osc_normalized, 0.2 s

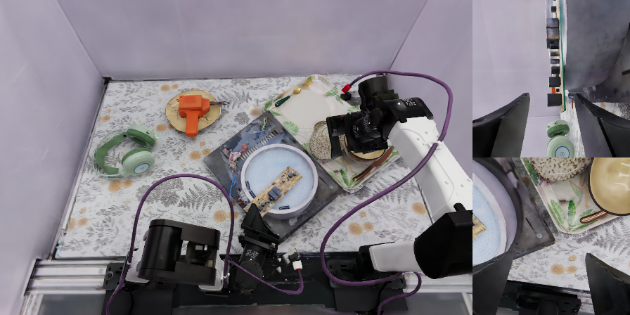R 289 -266 180, 40 6 -91, 15 -99 0, 84. L 146 -10 94, 92 -38 -4, -6 -2 -100, 52. Camera -127 25 847, 51 2 -86, 0 -100 -2

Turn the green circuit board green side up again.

[0.000, 0.000, 0.000, 0.000, 0.000, 0.000, -0.99, -0.069, 0.036, 0.003, -0.003, -0.008, -0.001, -0.22]
